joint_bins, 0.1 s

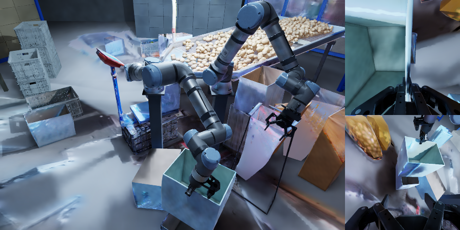R joints -220 -116 -114 -56 58 84, -516 -438 781, -26 51 -82, 54 78 32, 87. L joints 120 -162 -46 -77 83 -29, -759 6 611, 15 24 -96, -86 51 -1, 10. Camera -1394 69 1517, 82 3 -57, 3 -100 0

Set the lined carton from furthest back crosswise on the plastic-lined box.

128 128 128 128 128 128 254 128 128 128 128 128 128 0
